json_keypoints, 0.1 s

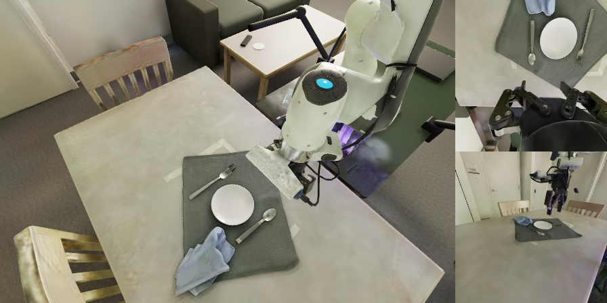R 459 123 153, 0 0 -100, 1 -100 0, 88. Camera 762 260 736, -34 -44 -83, -79 61 0
{"arm": {"points": [459.3, 122.8, 272.7, 458.7, 177.1, 152.8, 459.3, 68.7, 152.6]}}

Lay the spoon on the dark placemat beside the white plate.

{"arm": {"points": [458.6, 123.5, 274.7, 457.5, 177.5, 154.6, 458.3, 69.5, 154.7]}}
